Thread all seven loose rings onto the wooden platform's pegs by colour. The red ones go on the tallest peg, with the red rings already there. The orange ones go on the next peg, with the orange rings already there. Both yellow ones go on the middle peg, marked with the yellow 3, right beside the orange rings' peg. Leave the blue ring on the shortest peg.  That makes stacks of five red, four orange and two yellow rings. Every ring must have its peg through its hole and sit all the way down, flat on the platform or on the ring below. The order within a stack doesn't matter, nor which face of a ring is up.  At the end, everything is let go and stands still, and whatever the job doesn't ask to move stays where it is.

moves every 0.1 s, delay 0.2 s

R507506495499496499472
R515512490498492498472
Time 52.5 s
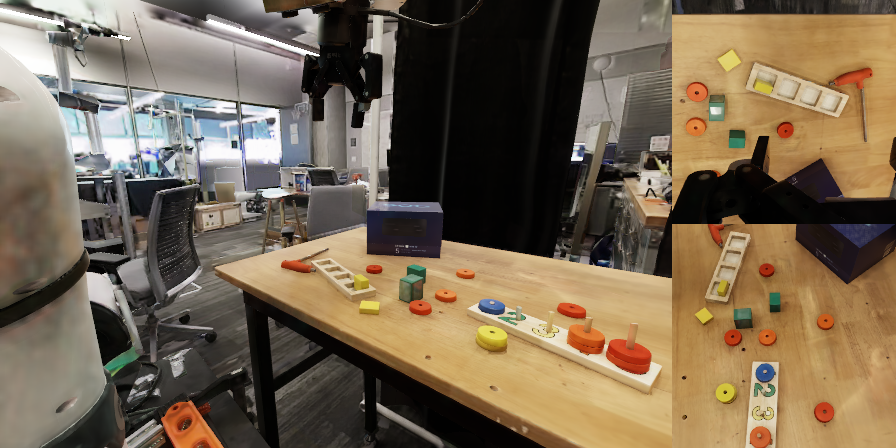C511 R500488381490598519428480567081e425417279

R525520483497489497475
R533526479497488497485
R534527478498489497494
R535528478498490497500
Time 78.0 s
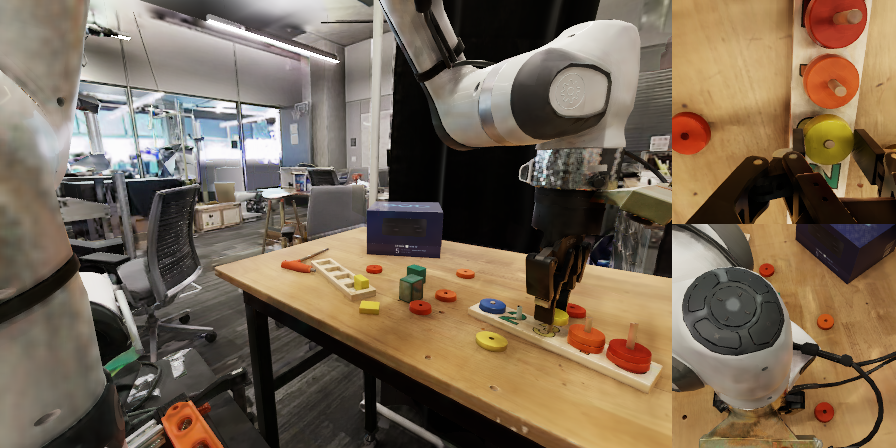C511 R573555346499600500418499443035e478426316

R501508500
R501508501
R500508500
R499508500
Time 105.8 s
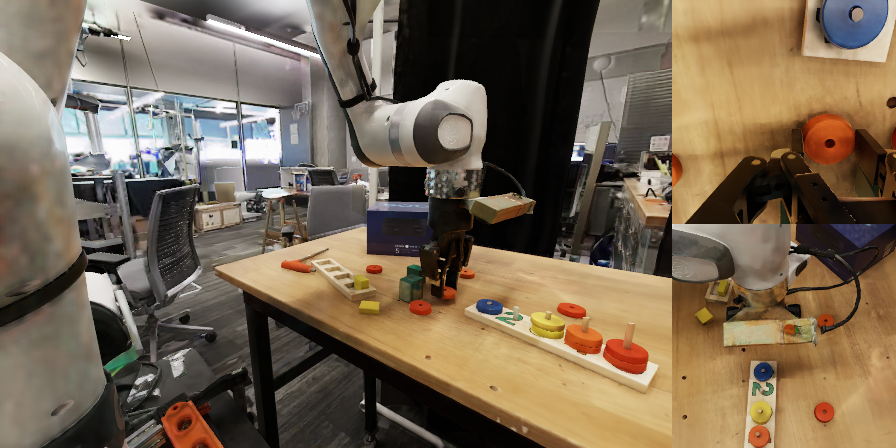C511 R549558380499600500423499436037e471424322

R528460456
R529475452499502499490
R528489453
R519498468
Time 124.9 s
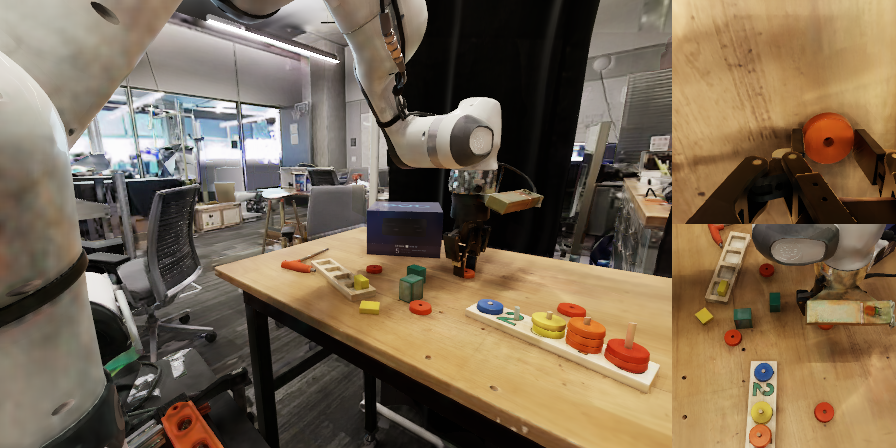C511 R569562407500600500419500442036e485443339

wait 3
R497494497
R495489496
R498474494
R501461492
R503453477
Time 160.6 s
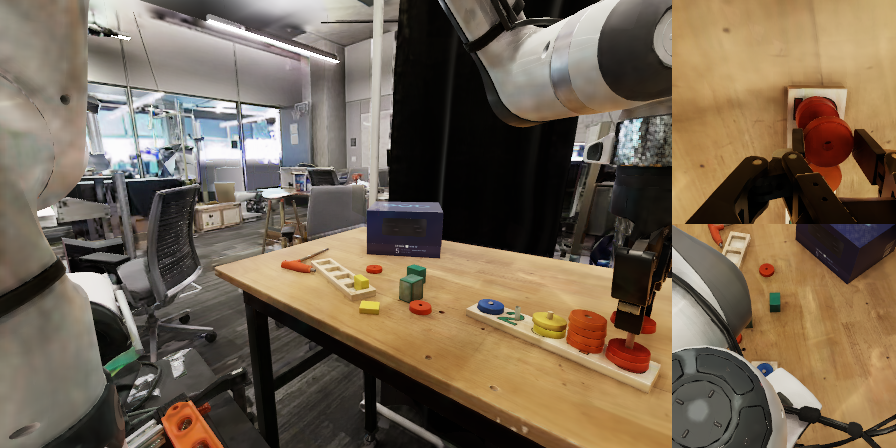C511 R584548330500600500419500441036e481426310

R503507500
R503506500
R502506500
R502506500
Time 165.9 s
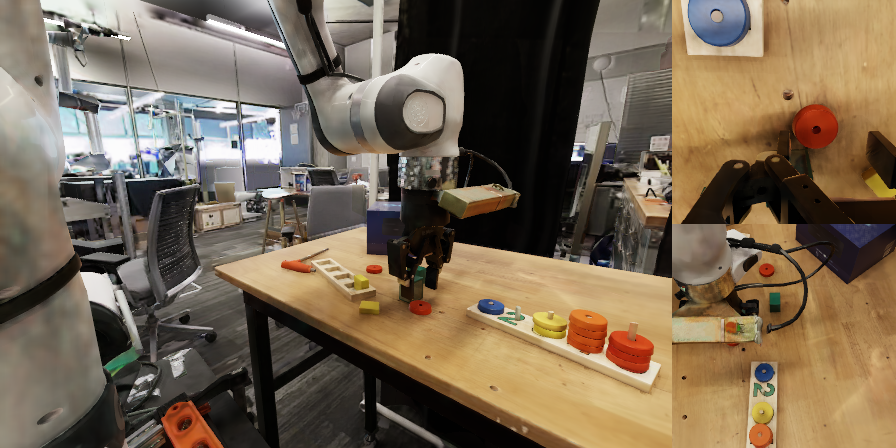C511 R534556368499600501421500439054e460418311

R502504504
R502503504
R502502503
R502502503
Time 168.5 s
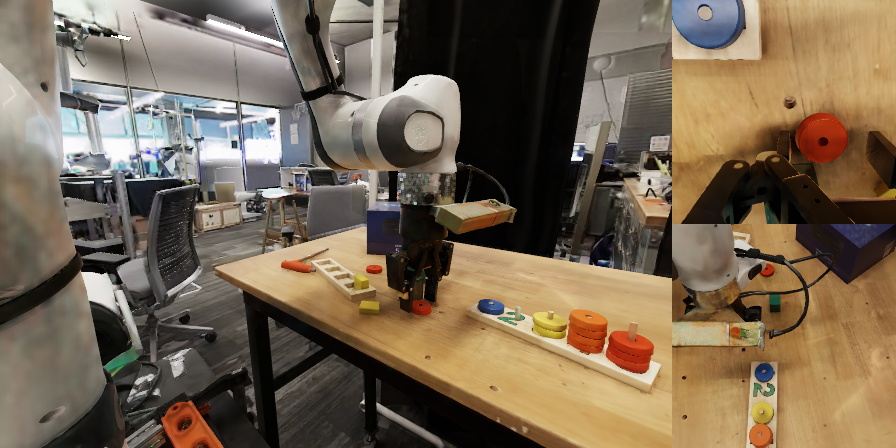C511 R534562369499600499419498441054e464419315

hold
hold
hold
hold
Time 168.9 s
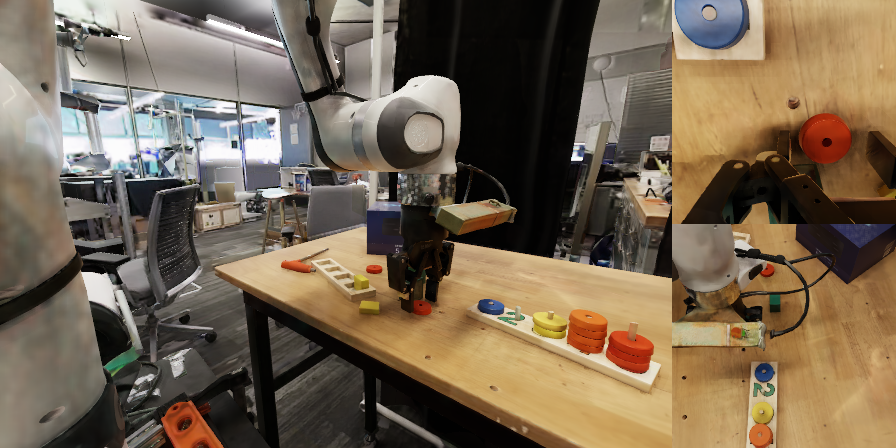C511 R534562369500600500419500441054e464420315

hold
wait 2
R499500500501500500460
R499500500500500500460
R499500500500500500460
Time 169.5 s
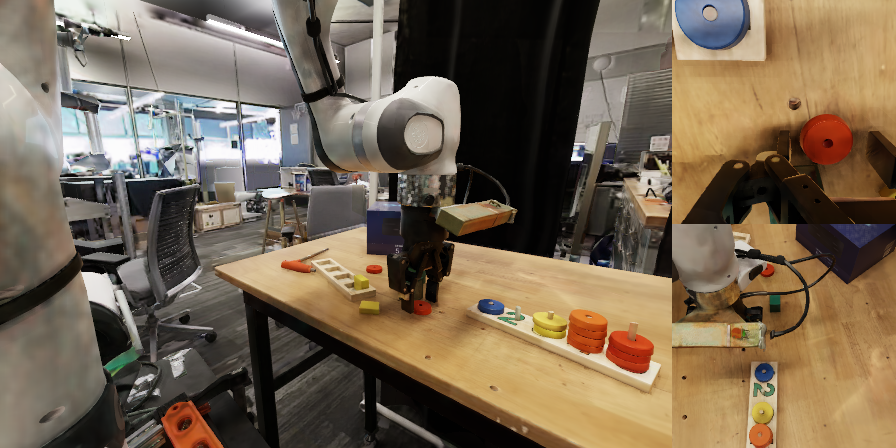C511 R534562369500600500420500441051e464420315

R499500499500500500460
R499500499500500500464
R499500499500500500464
R499500499500500500464
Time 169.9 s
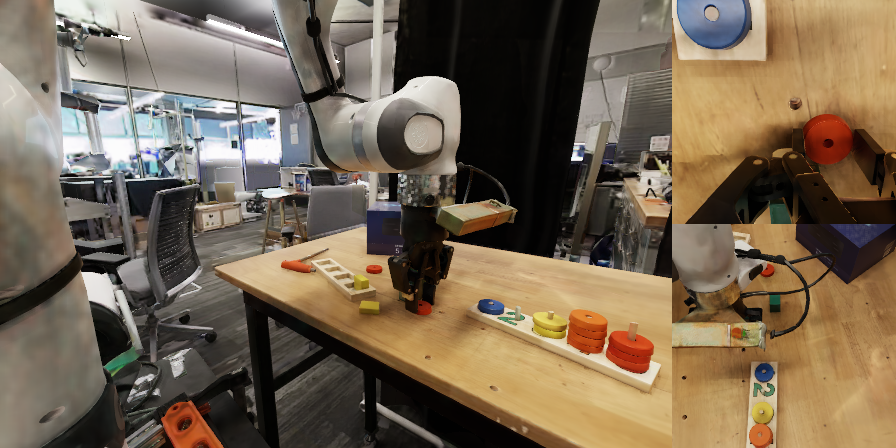C511 R535562369500600500420500441035e464419315

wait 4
R497494498
R495488496
R498473495
R502457494
R510442481
R517432469
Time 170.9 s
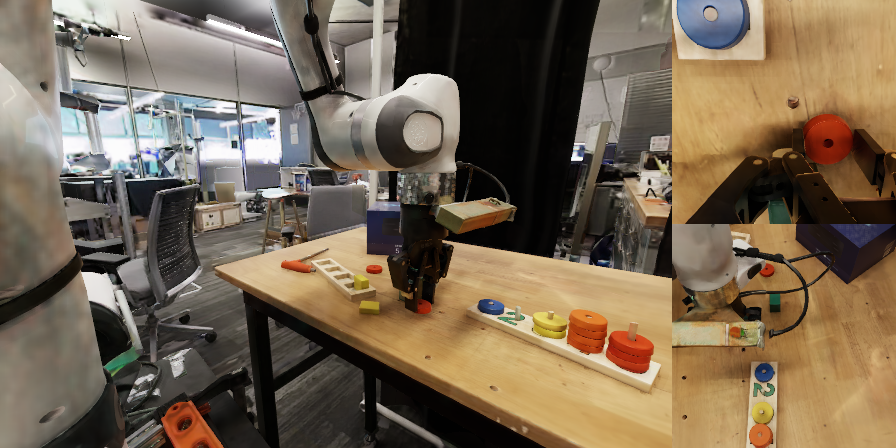C511 R534559369500600500419500441035e462418312

R524443460
R528458457
R528474457
R522486468
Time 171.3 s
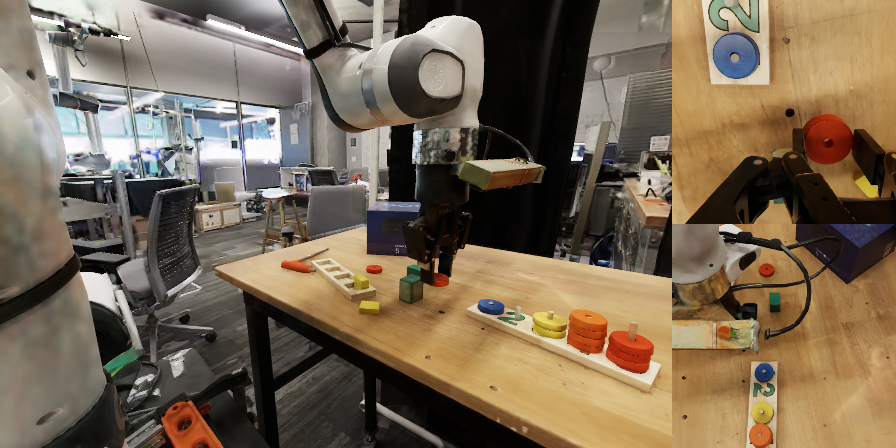C511 R541544359501600502419502441035e455416305

R524491471
R529493473
R535493470
R532495474
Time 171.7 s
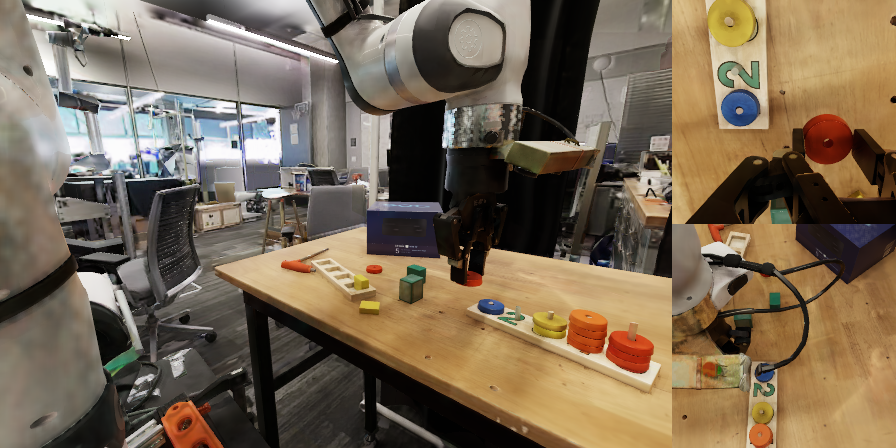C511 R548541348501600502419502441035e455415302

R536497476497500502490
R539498477498499502490
R544498477498499502490
R538498481498500502490
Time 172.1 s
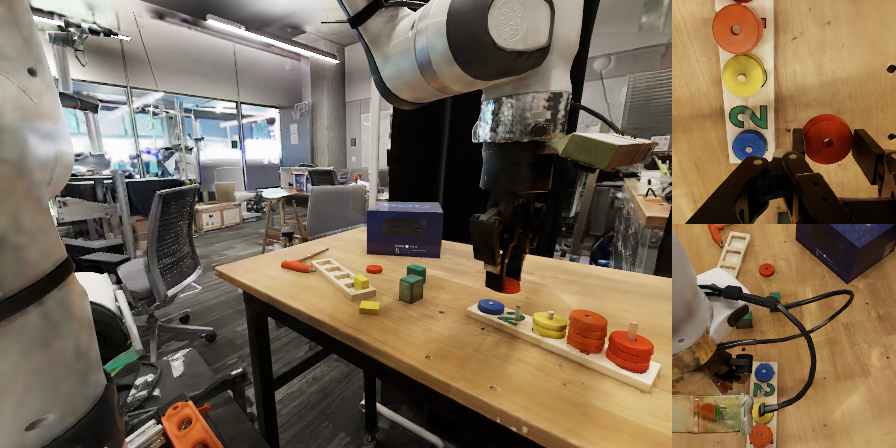C511 R556540341502600502419503441035e458416303

R540499484498500503490
R542499487499500503490
R544499488
R541500489
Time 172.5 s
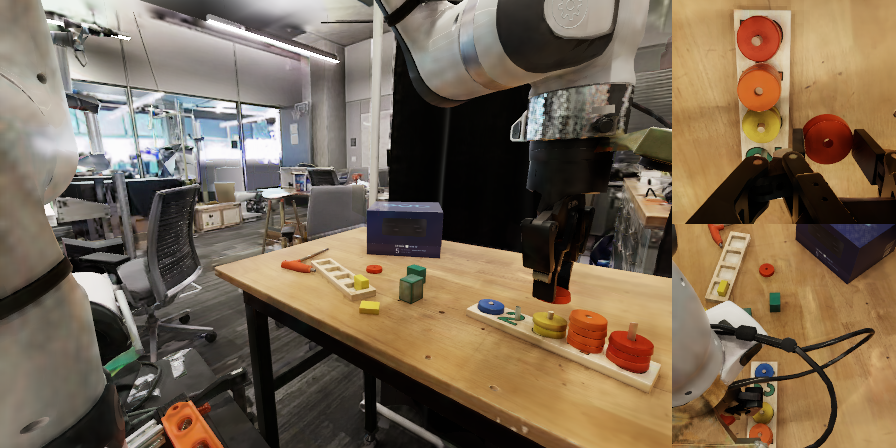C511 R567540334502600501419502441035e465418304

R537502491
R532503495
R527503498
R523502499
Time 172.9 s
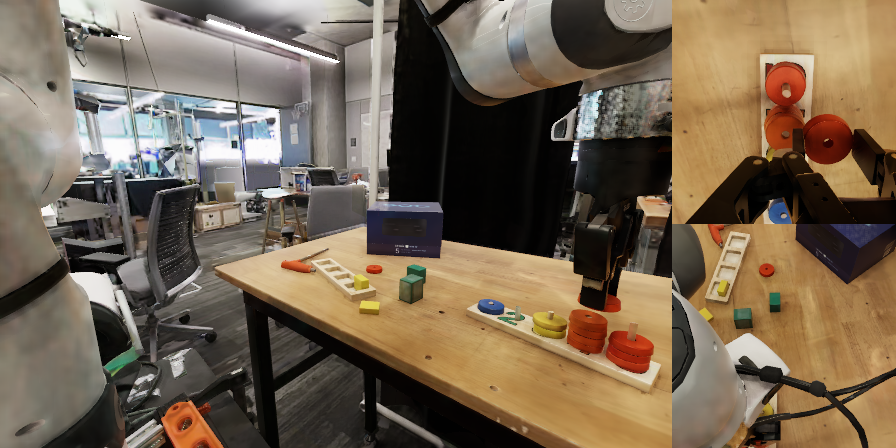C511 R576541330502600501419502441035e471421306

R520501500
R517500500
R513499500
R512500501
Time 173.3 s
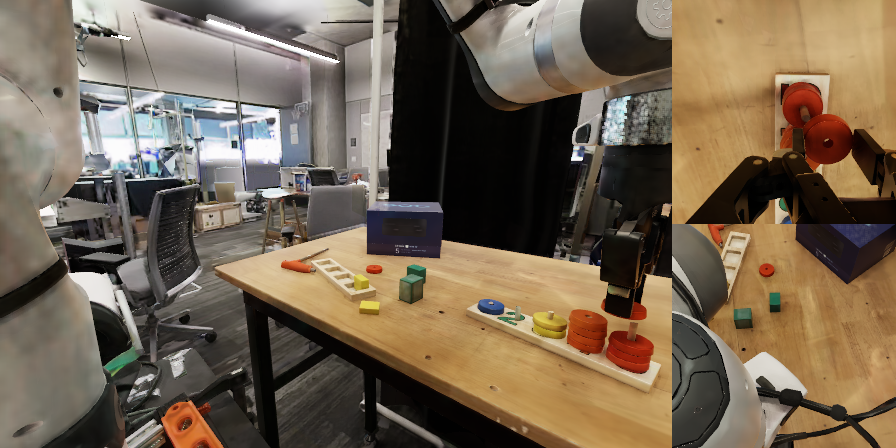C511 R581543329502600500420502441035e475423308

R511502501
R511503501
R509503501
R508501501
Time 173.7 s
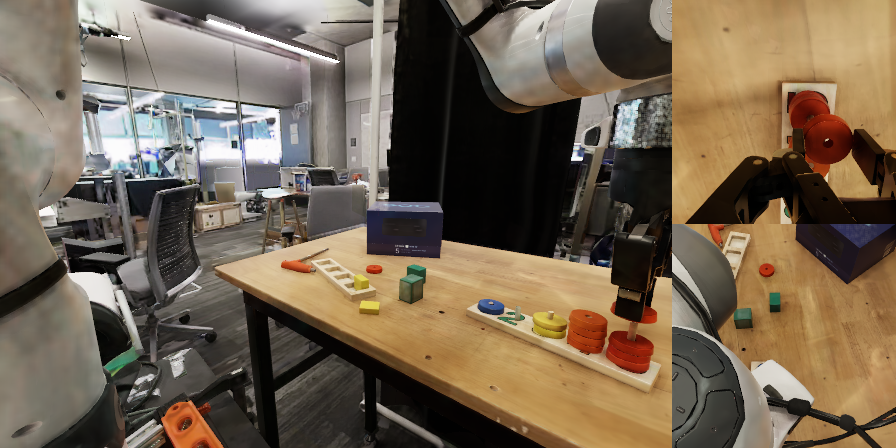C511 R583544329502600500420502441035e477424308

R507499502
R506497503
R506497503
R505497503
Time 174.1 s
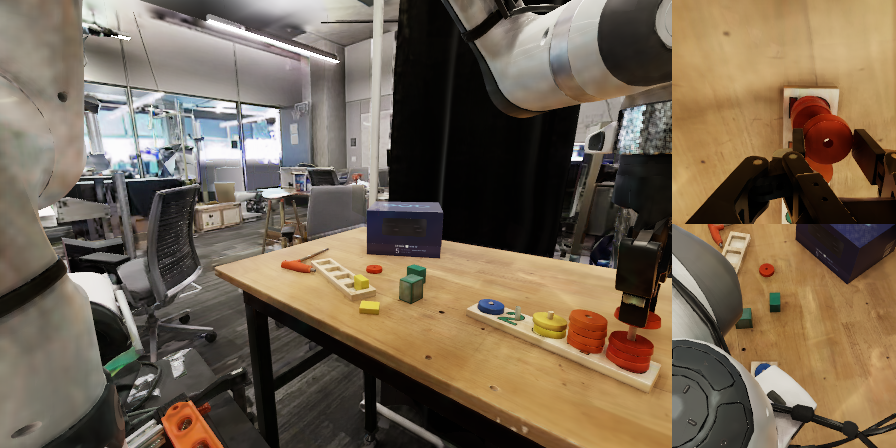C511 R584545328502600500420501441035e479425309

R505498502
R503499501
hold
hold
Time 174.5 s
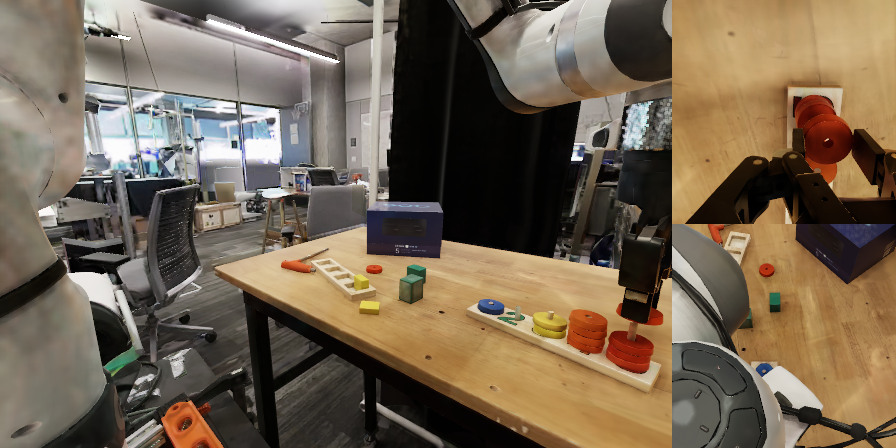C511 R585544329500600500419500441035e479425309

hold
hold
hold
hold
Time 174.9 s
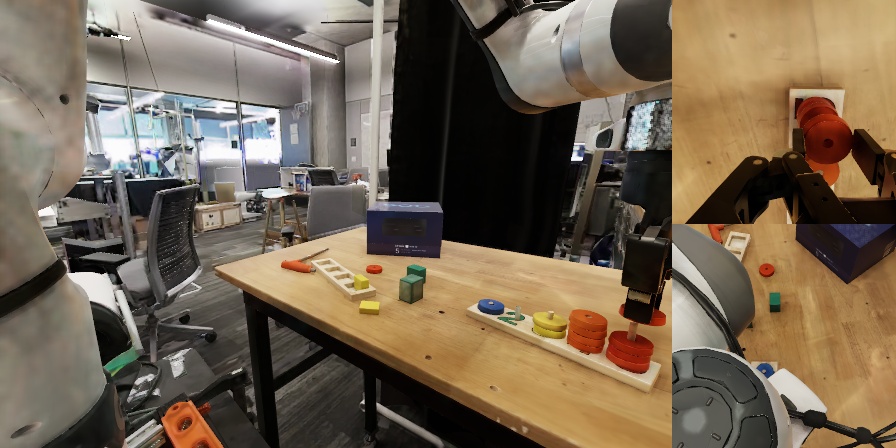C511 R585544329500600500419500441035e480426310

R498501501
R498502502
R497504502
R497506502
R497505502
R497504501
R498503501
R498502501
R498502501
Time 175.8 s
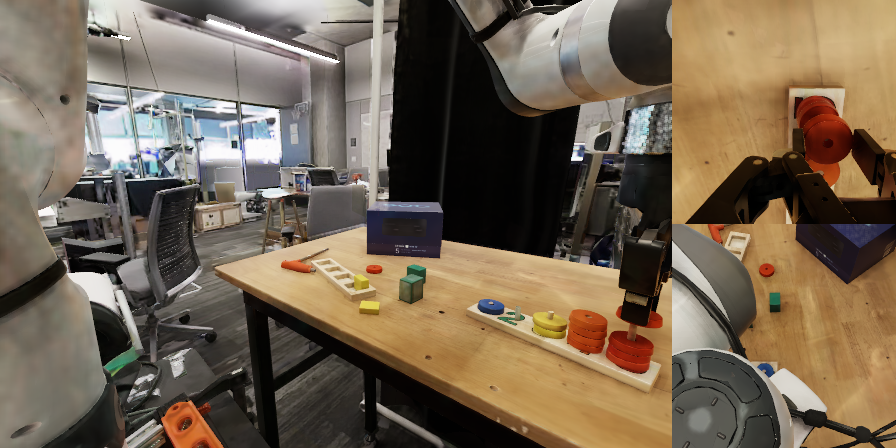C511 R585545329499600500420499441035e480426310

R498502501
R499502500
hold
hold
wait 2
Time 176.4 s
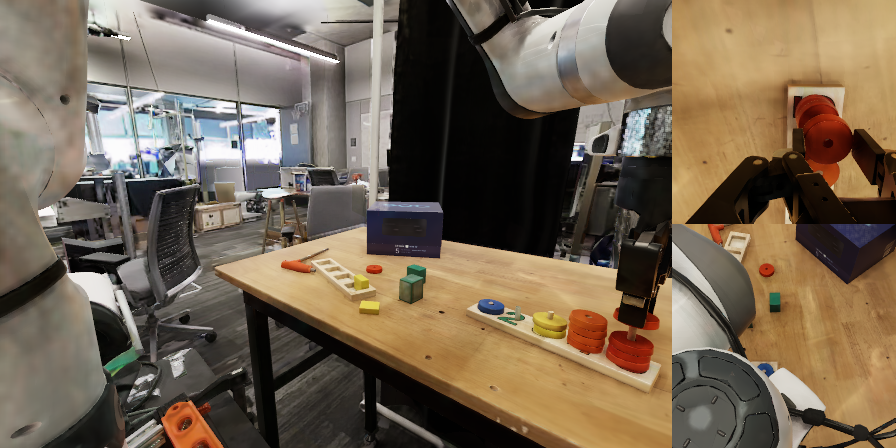C511 R585546329499600500420499441035e480426310

R499500501
R498501501
R499502501
R499502501
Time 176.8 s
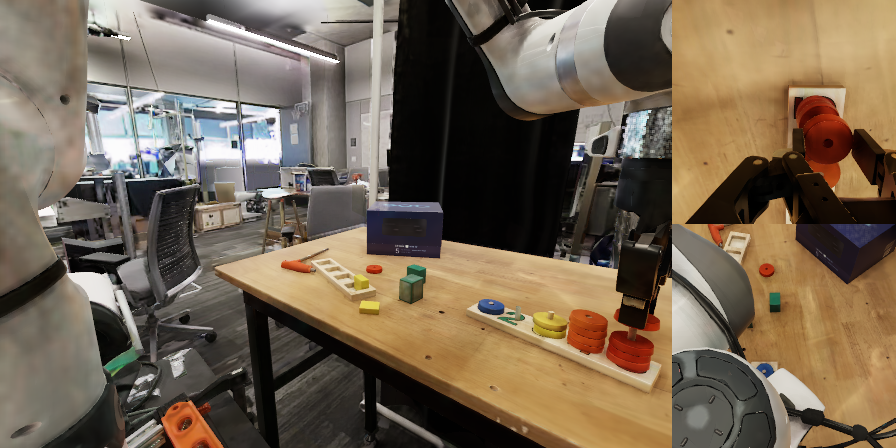C511 R585546329500600500420500441035e480426310

R500502500
R500503500
R500502500
hold
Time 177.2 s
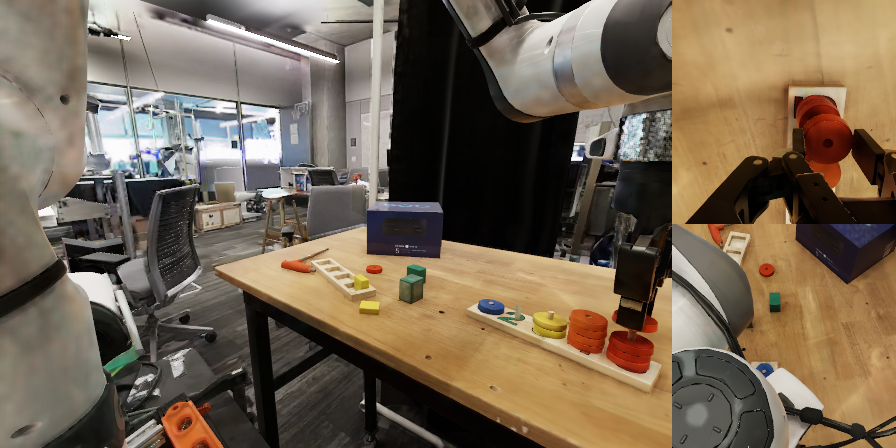C511 R585547330500600500420500441035e481426310

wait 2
R502503500
R503505500
R503507500
R502508500
R502509500
R501509500
